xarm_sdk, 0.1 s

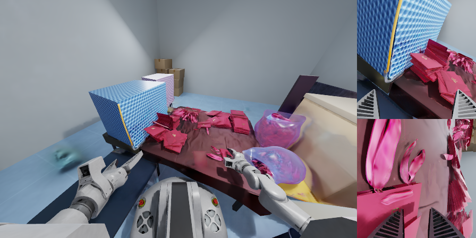R 396 -387 35, 87 -12 -49, 48 -6 87, 40. L 204 253 234, 92 -2 -39, 12 -94 32, 119. Base. Camera -115 25 661, 85 -3 -53, -2 -100 2
right.set_servo_cartesian([395.8, -387.0, 35.0, 119.1, 0.2, 82.6])
right.set_gripper_position(286)
left.set_servo_cartesian([204.0, 253.4, 234.4, 141.0, -59.6, 42.2])
left.set_gripper_position(845)
base.move(0.0, 0.0, 0.0)

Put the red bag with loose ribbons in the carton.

right.set_servo_cartesian([369.7, -376.0, 34.9, 119.0, 0.1, 82.5])
right.set_gripper_position(299)
left.set_servo_cartesian([204.1, 253.4, 234.2, 141.0, -59.5, 42.1])
